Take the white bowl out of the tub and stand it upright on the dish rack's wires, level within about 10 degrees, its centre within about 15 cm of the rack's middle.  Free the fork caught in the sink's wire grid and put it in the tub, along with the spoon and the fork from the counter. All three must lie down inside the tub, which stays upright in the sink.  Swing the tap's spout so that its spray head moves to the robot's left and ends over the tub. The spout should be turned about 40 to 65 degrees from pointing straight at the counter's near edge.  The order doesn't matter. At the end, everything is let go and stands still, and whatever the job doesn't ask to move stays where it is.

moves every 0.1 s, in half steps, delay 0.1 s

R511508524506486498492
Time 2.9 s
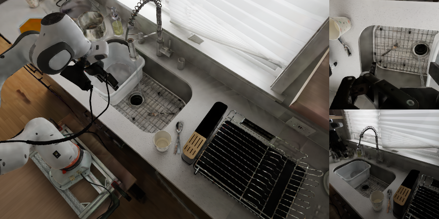C563 R445689367527596497424523561084e350640279

R520514548512472497492
R530522568517458495485
R533528580520452496491
R534530584520448498485
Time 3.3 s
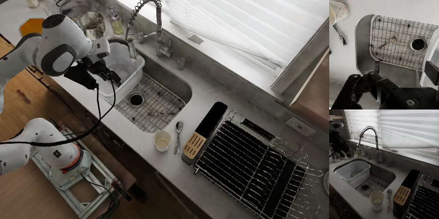C563 R449691374530595507416522550066e353640278

R535530588520446498492
R534528590520446498485
R534528590520446498491
R534528590522446498485
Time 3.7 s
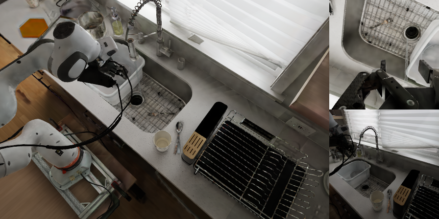C563 R454695386528593523407521529049e361637277

R534526590522446498491
R534526590522446496485
R537526591522448496491
R537526591522448496485
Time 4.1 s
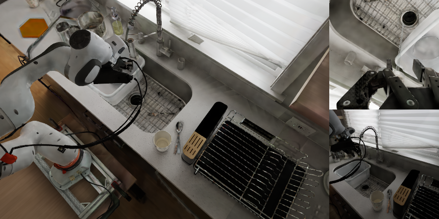C563 R459699398521589540402521506031e373634278

R538526591522448496491
R537522591521446494485
R538516591521448494492
R532510589517458493491
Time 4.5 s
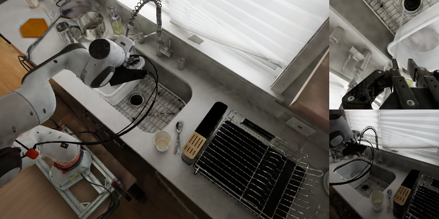C563 R462704410510584553404522483013e385632282

R529508585513468494500
R520504584507484494500
R513504582505494495500
R497502576503502495500
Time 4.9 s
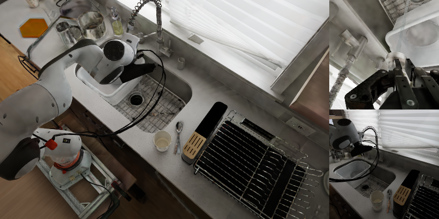C563 R463706420505581558407525473011e394630288

R483500571501506496500
R469498567501512498500
R461494567502518499500
R457492568502522499500
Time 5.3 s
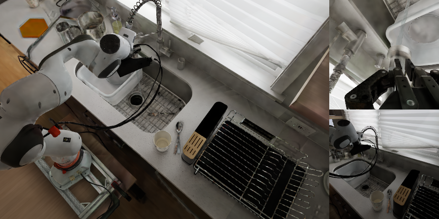C563 R458706429507581558406525476011e394628294

R459494568501526498500
R463496569501528496500
R466496570501528496500
R471498573501528496500
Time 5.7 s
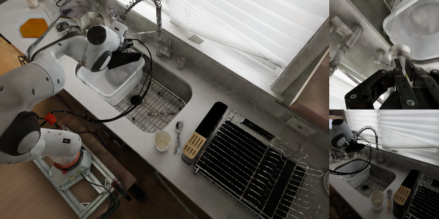C563 R450706438513581557404525487011e390627300

R473498574501528496500
R479496581501528498500
R482496584501528498500
R488494589501528498500
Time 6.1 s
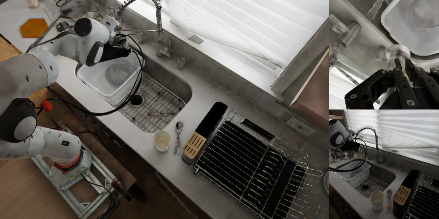C563 R443706446521581555403525499011e387626308

R491494592501528498500
R496496597501528498500
R502496593502528499500
R509496576502522499500
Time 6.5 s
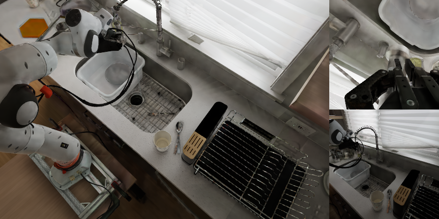C563 R439706457528581552404526511011e386626316

R515494566500520500500
R516494558499518498500
R515492554499516498500
R514492550499514498500
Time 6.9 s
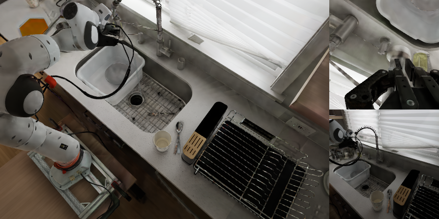C563 R439707464532581550405526519011e388627323

R516492541499512498500
R517492537499510498500
R516492535499510498500
R516492535499510498500
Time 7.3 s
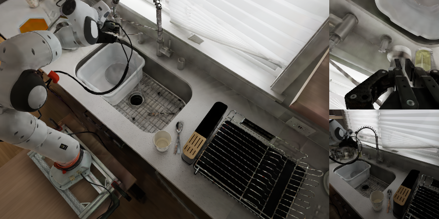C563 R439707468533581549406525522011e389628327

R514492535499510498500
R514492534499508498500
R514492527499506498500
R514492521
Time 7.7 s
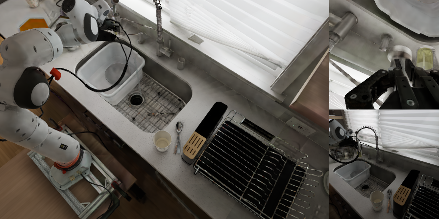C563 R439707470534581548406525525011e389628329

R515492516
R515492515
R514492513
R512494513
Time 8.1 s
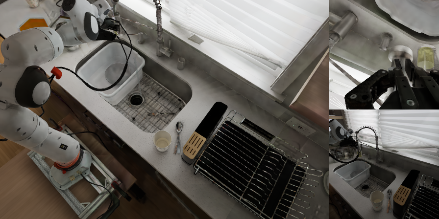C563 R439706471535581547407526526011e390628330

R507496510
R504498507
hold
hold
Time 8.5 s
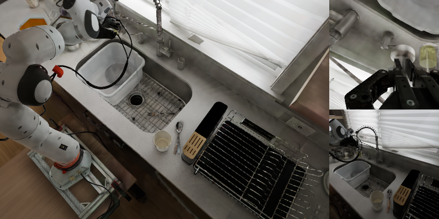C563 R440706473536581547407526526011e390629332

R503498495
R503498495
R503500495
R501500496
R499500496
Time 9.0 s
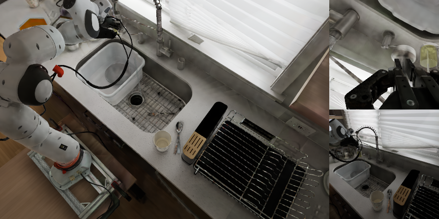C563 R441706473536581547407526527011e391629332

R499500496
R497500497
R493500498
R493500498
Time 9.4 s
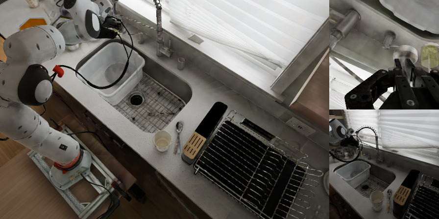C563 R441706473536581547407526527011e390629331

R480502481
R467502466
R452514443493490498500
R439524426486480496500
R436544421479468493500
R436560423474460491500
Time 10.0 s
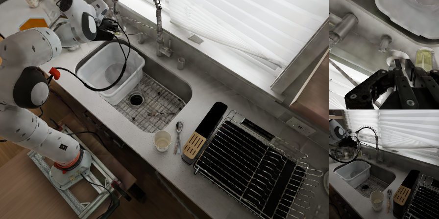C563 R435708467535582546406530520011e388628328

R451554437479468493500
R454564449480468495500
R457574458478464496500
R462566467482468497500
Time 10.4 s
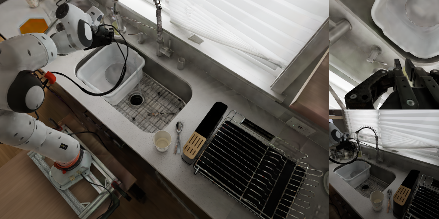C563 R429717460533585541407536501011e387627324

R459574472480464497500
R457580475480462497500
R462572482483466499500
R462580484483464499500
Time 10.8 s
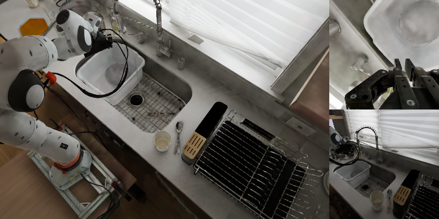C563 R425727456530588536409538483011e387627325

R460584484482462497500
R465574487485466498500
R463580488482464497500
R463584488482462495500
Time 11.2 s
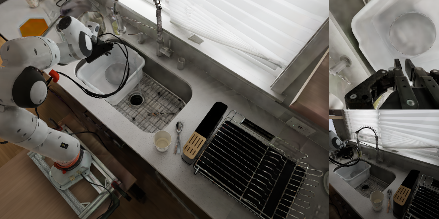C563 R420737453527591531414537466011e388628329

R468574490484466496500
R466580489484464496507
R466586489482460495507
R471574492486464496505
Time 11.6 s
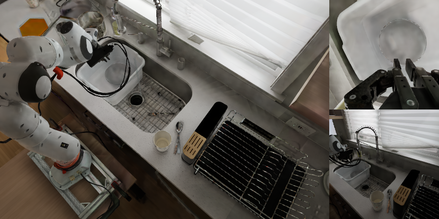C563 R416748451526593526422536449018e389629334

R471578492484464496513
R473576491484464496513
R473574493484466496510
R479554498491474498500
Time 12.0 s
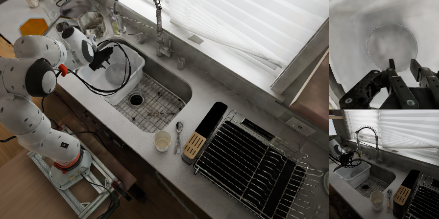C563 R413759448525595521432533435031e390631339

R480546502491476498513
R482540503493478498513
R485536504493480498510
R485534506494482500500
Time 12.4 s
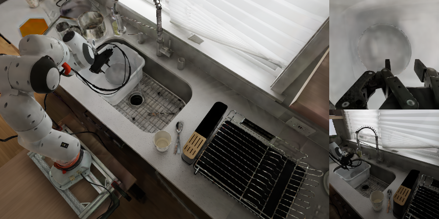C563 R412765447525595518438530428044e391633343

R486532508496484499500
R488528508496484501500
R488526508496484501500
R488526508496486501500
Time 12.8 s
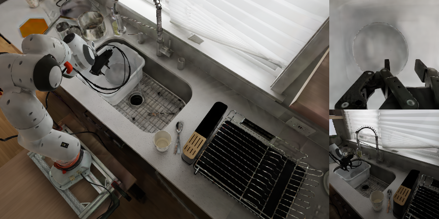C563 R411768446525595516442528424044e392634346

R488524508498486501500
R490518509498488501500
R490514509501490502500
R491508511501492502500
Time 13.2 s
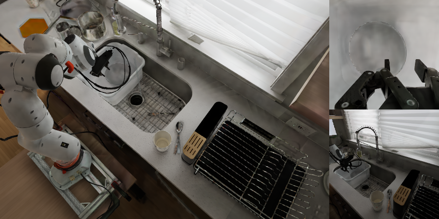C563 R410771446525595515445527421044e392635347

R493506510501494502500
R493506510501494502500
R492506509501494502500
R492508509
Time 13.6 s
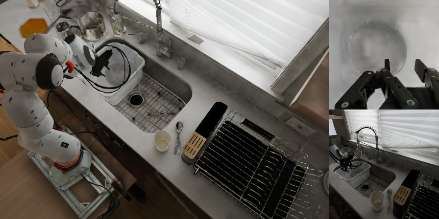C563 R410771447525595516446527421044e392635348

R493506506
R497504503
hold
hold
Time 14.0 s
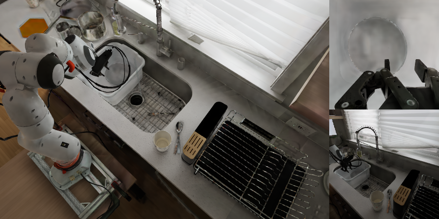C563 R409772448524596516447527420044e392635348

hold
hold
hold
hold
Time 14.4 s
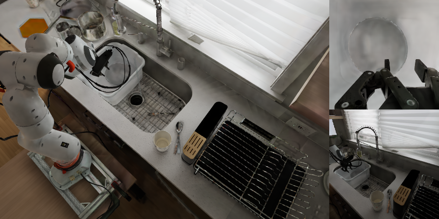C563 R409772448524596517447527420044e393636349

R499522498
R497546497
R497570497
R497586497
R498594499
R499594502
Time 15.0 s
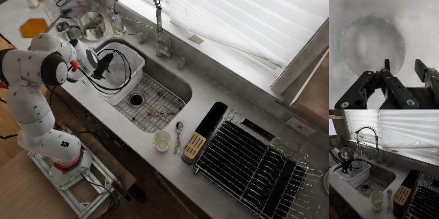C563 R409782446523596516448526419044e394639355

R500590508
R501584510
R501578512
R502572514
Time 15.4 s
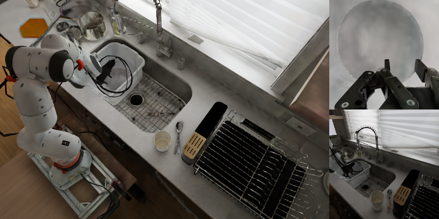C563 R409794446523596515448526419044e395645363

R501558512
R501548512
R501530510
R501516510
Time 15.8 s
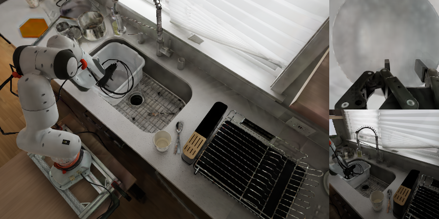C563 R409802447524596515448526419044e395650368

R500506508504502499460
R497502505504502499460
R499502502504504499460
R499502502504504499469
